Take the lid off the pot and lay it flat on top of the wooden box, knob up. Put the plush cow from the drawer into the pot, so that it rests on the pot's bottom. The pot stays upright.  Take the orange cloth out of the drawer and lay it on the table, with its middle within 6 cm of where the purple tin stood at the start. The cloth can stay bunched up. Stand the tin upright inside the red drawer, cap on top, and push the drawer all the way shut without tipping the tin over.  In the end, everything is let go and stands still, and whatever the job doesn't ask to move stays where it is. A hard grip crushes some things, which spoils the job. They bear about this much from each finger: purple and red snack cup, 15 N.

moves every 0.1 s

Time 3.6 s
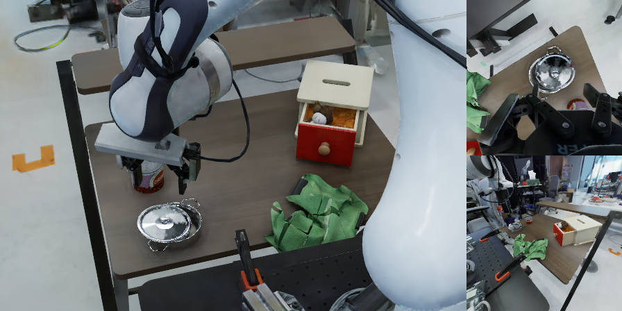C540 R469695458499600501403499523076e527546401

R502543500497500512466
R502544497497500510476
R501540496497499508485
R497529495498499505495
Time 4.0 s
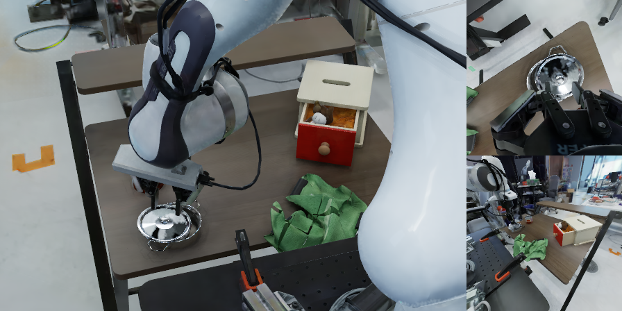C540 R471709458491600500403491524041e527554410

R494520496498499504500
R493512498498499503500
R494508500
R495505500
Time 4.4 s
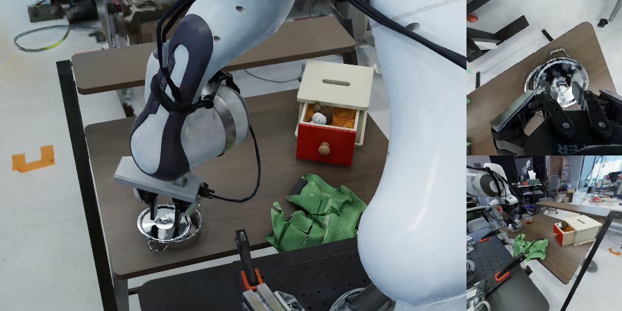C540 R470714457489599499403490524041e525557413

R496504500
R496502499
R497501499
R497500498
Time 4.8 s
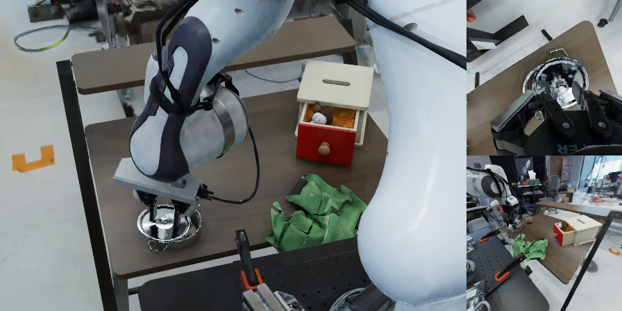C540 R470715458489599499403490524041e525559413

R498499498
R498499498
R498499498
R499499499499500501460
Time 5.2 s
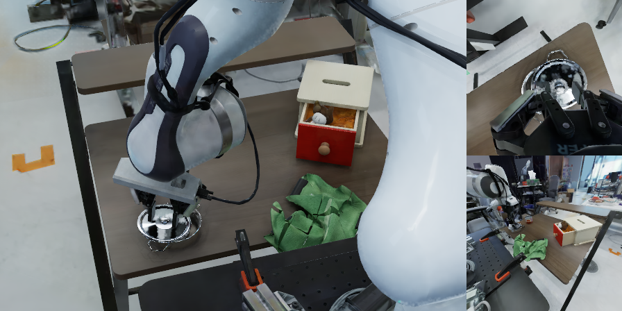C540 R469715457488599498403489523040e525559413

R500500500500500501460
R501500500500500500460
R501500500500500500471
R501500499500500500480
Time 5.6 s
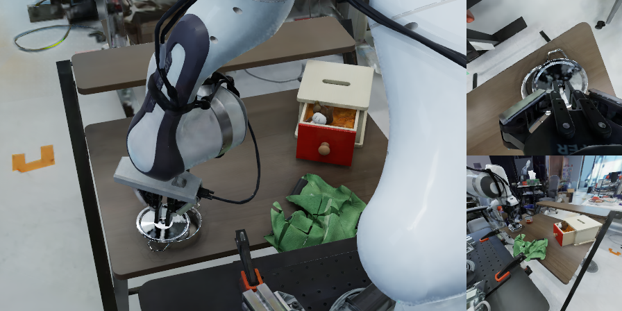C540 R469715458487599498403488523017e526559414

R501500499500500500483
R501500499500500500483
R501500499500500500483
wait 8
R501491499
R501482499
R503461501500500498490
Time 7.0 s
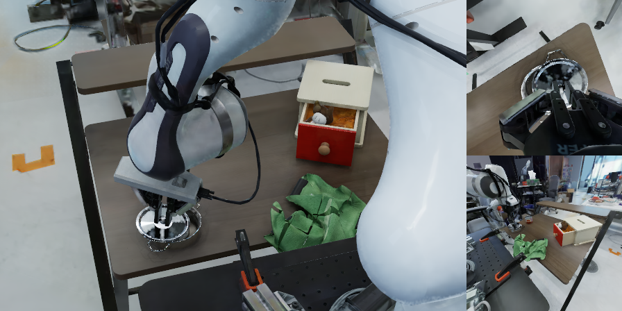C540 R469714458487599498404488523017e526557413

R506442504
R518431513500500496490
R529427520499500496490
R546440533499500495490
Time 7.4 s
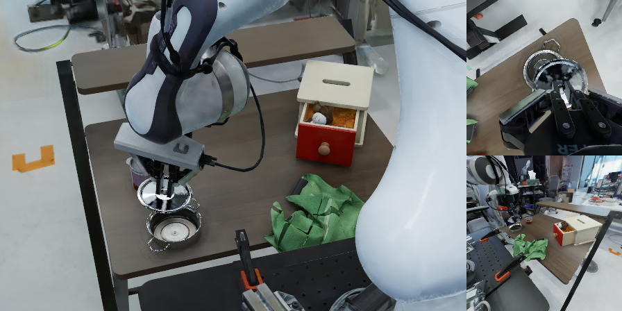C540 R470700462488599499404488523017e531550408

R557454542499500496490
R563469549499500496490
R565479553499500496490
R563484557498500496490
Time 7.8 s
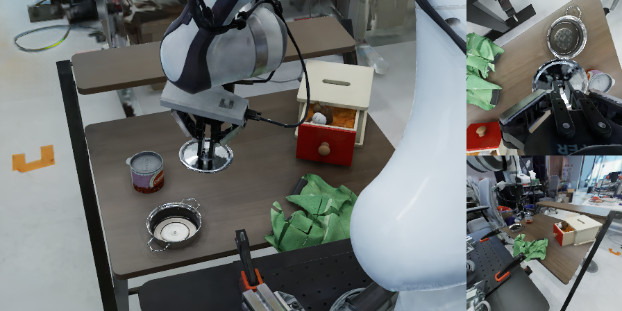C540 R491689478491600500403491524017e541545406

R560485560498499496490
R557485562498499497490
R556488564499499497490
R555490564498500497490
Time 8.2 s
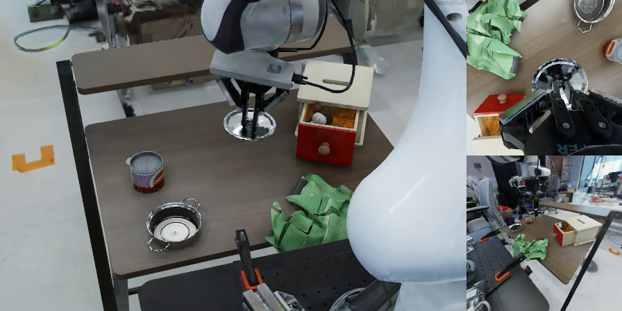C540 R511685496494600501403493523017e547546410

R556492565498500497490
R556492566498500497490
R556492567498500497490
R556492568498499497490
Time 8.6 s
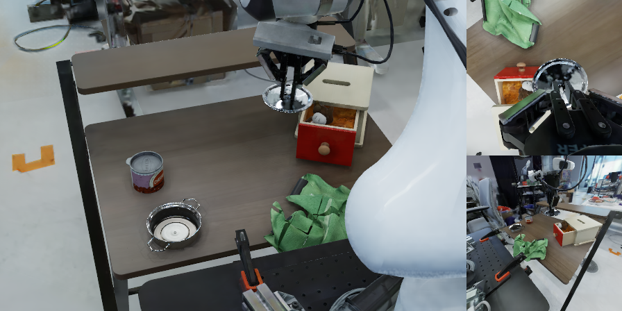C540 R529683513496600501403496524017e553551416

R556491569498499497490
R554493567498499497490
R552495565498500497490
R543506556498500497490
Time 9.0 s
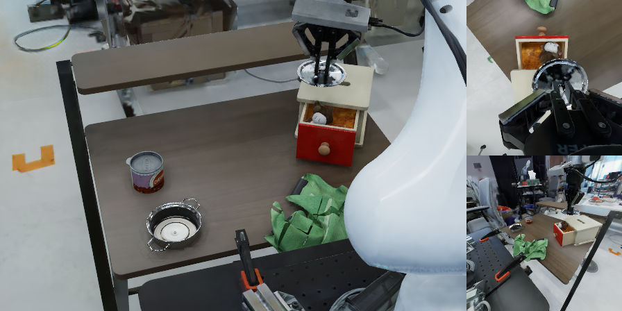C540 R547680530498600501403497524017e557560423

R535516548499500497490
R522526535
R512531525
R505527516
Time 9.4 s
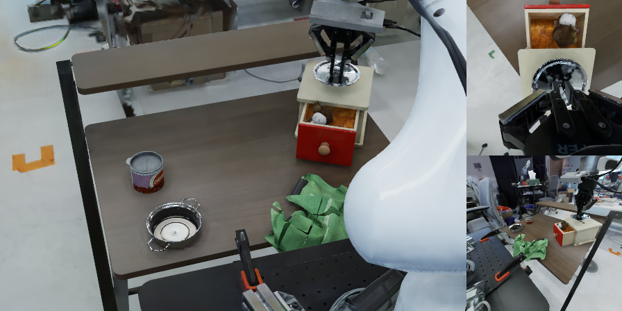C540 R555688539498600501403498524017e560571430

R502521512
R501512510
R501507509
R501503509
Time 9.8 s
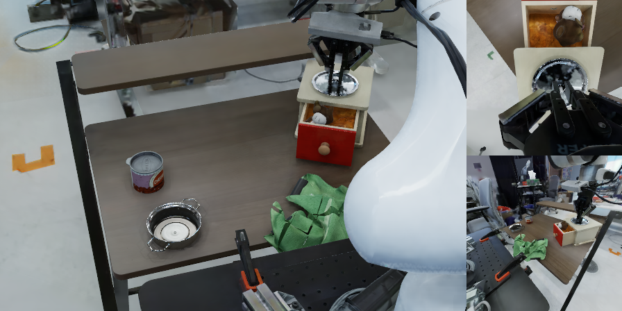C540 R555694539498600500403498524017e560576432

R501501508
R501499508
R501499507
R501499506
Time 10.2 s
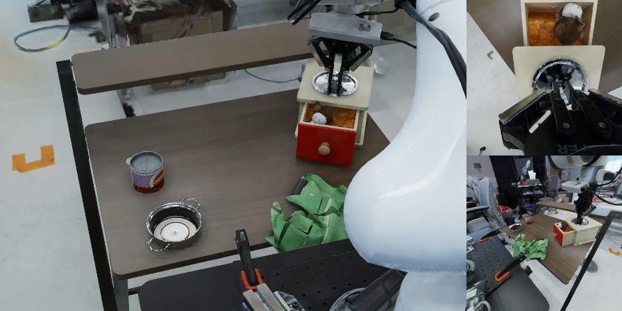C540 R555694540498600500403498524017e560576432

R501499506
R501499505
R501498505
R501498505
R501498503
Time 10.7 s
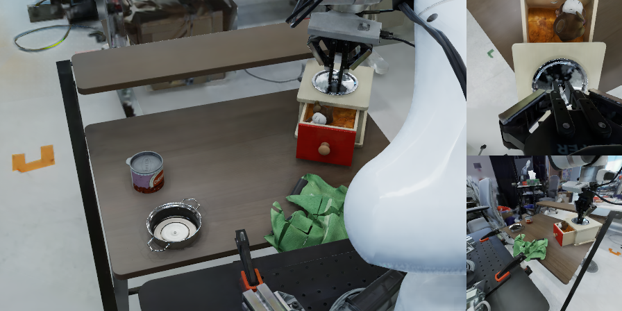C540 R555694541499600501403499523017e559577433

hold
hold
R501499498
R501499498
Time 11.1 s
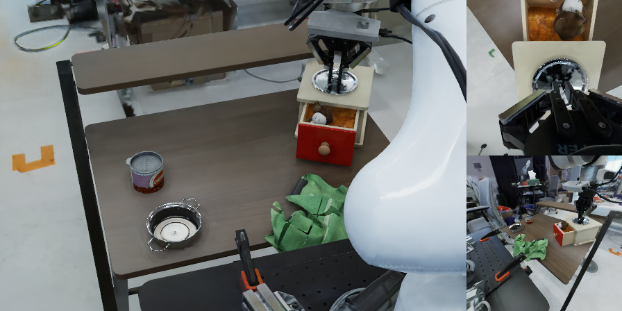C540 R555694542500600500403500523017e558578433

hold
hold
hold
hold
R500500499500500500540
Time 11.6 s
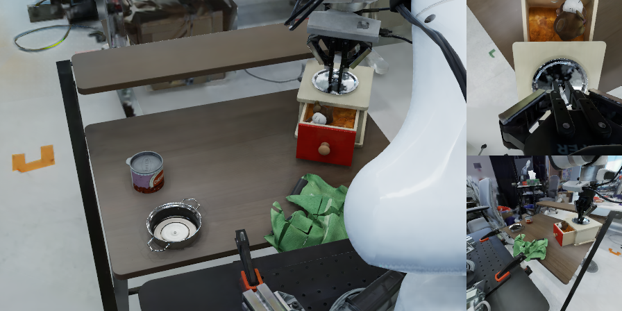C540 R555694542500600500403500523017e558578433

R500499499500500500540
R500489498500500500540
R500480498500500500532
R497473488499500500523
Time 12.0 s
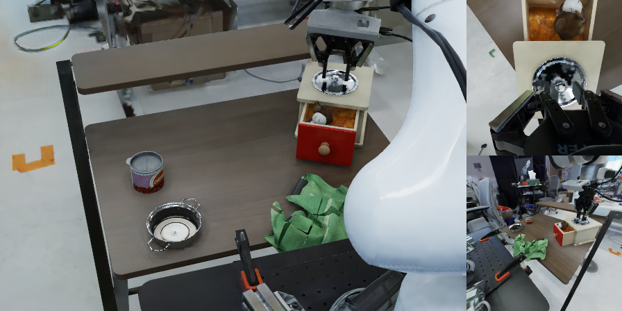C540 R555693542500600500403500523043e558577433

R494469478499500500514
R489479458499500500505
R484490440
R483499436
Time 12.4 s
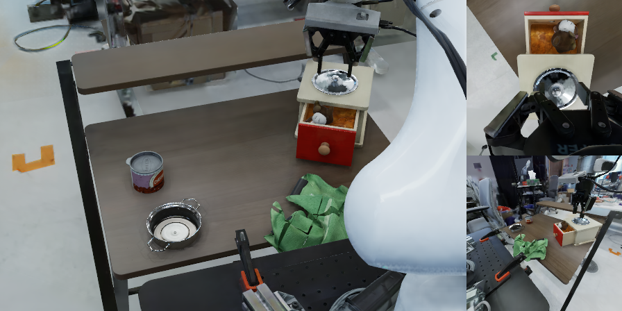C540 R552688534500600498403501523057e558569429

R484502438
R488501448
R492499457
R495496468503501500500
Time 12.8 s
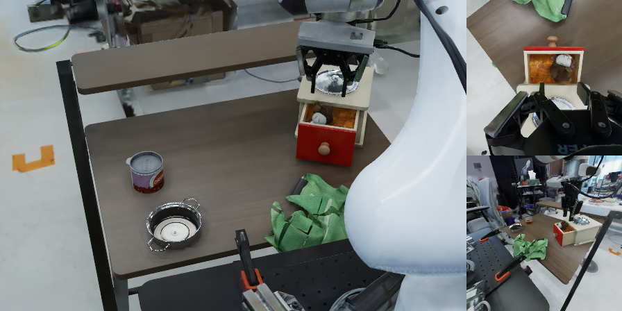C540 R548690521500600497403501522057e556560423

R497495476503501500500
R498495483503501500500
R498495487503501500500
R498495491503501500500
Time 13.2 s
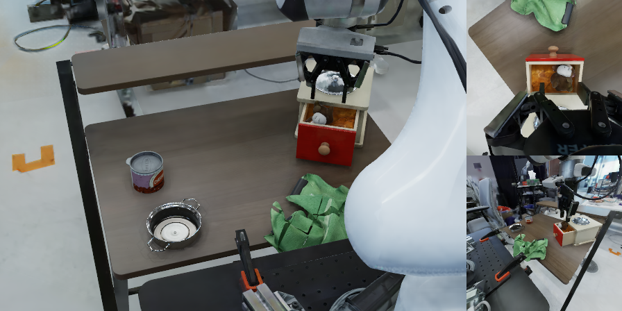C540 R548690517500600497403501523057e556557421

R498496494503501500500
R498496496503500500500
R499496497503500500500
R499496497503500500500
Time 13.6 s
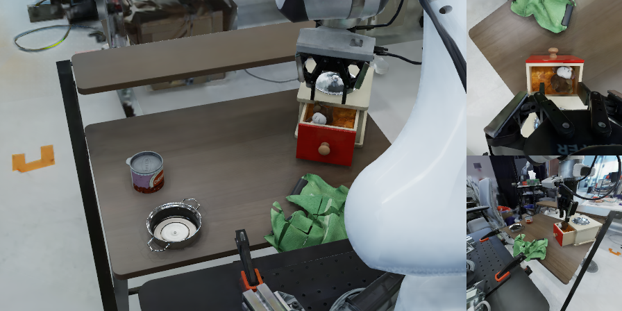C540 R548690516500600497403501523057e556557421

R499496497503500500500
R499496497
R499496497
R500497498
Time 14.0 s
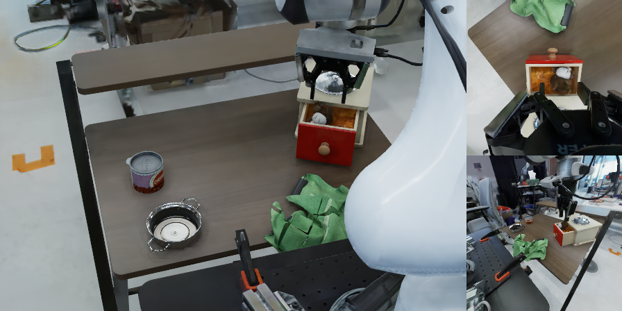C540 R548689516500600499403500523057e556555420

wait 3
R500502502
R500502502
R500502502
R500502502
R500502502
R500502502
R500502502
R500502502
R500502502
R500502502
R500501502
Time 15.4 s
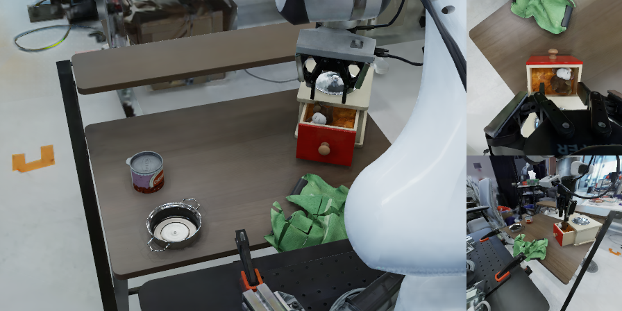C540 R548689515500600499403500523057e556555419

R500501502
R500500502
hold
hold
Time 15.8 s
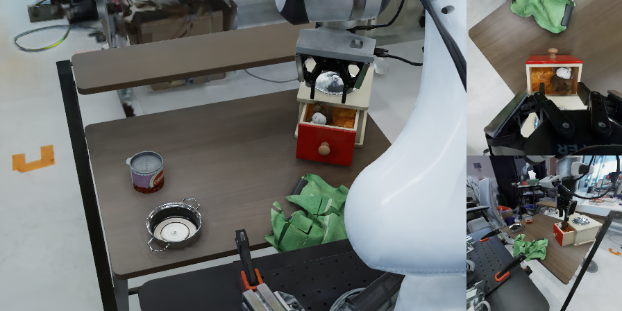C540 R548689516500600499403500523057e556555420

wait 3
R500509501
R500518503
R500528503
R500535504
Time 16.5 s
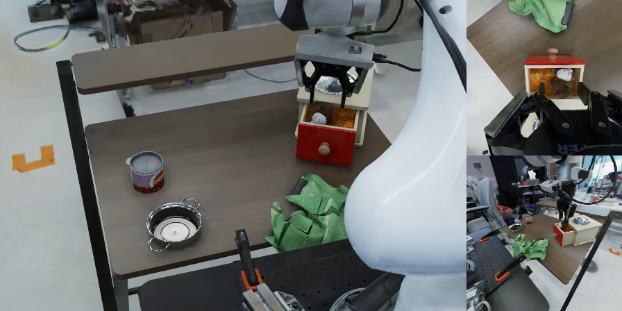C540 R547693516500600499403500523057e556557421

R501533503
R501527504
R501519504
R502512504
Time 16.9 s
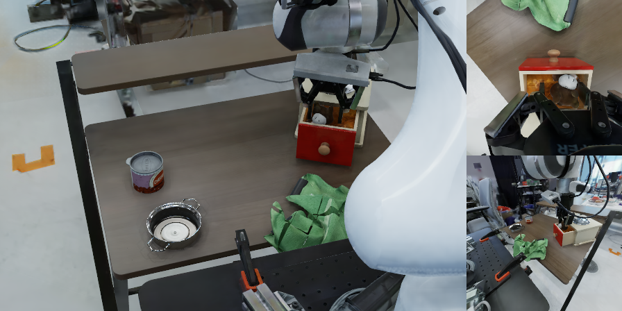C540 R547702516500600499403500523057e556562425

R502507503
R502505502
R502503501
R501502501
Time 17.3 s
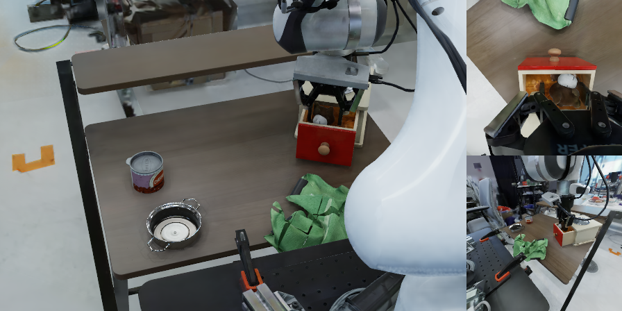C540 R547703516500600499403500523057e556564426

R501502501
hold
R501501501501500500460
R501500500501500500460
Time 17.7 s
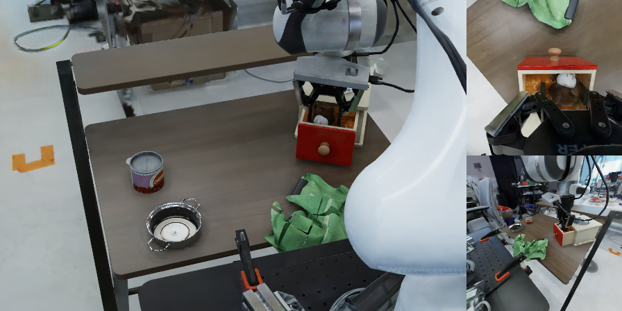C540 R547704517500600499403500523055e556564426

R501500500500500500460
R501500499500500500460
R501500498500500500463
R501500499500500500464
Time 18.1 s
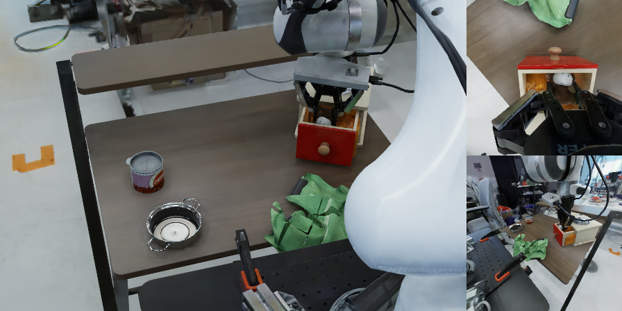C540 R548704517500600500403500523036e556564426

R500500499500500500464
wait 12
R499494493
R497490487
R497475486
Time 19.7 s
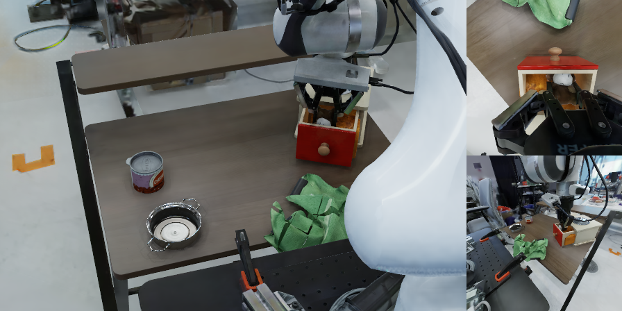C540 R547704516500600500403500523036e556563425

R498460487
R496445489
R495436487
R485443478
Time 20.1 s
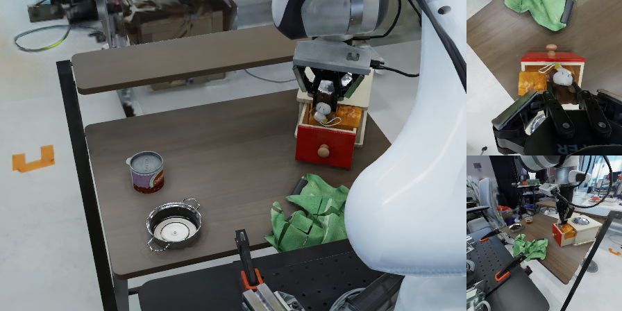C540 R546692516500600502402500522036e555556420

R476453470
R459472457497501500490
R445487448497501500466
R436496440497501500469
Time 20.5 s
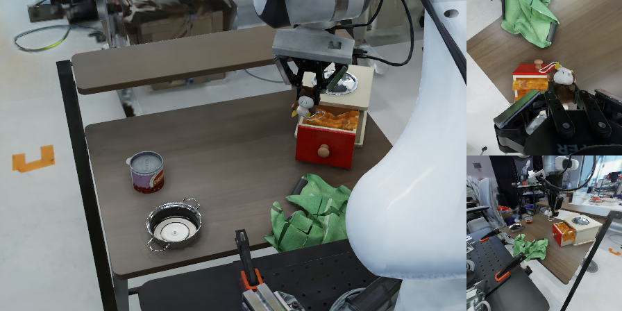C540 R534684506500600501402500522031e551548413

R432500439498501500469
R432500441500501501469
R434499443
R436498444
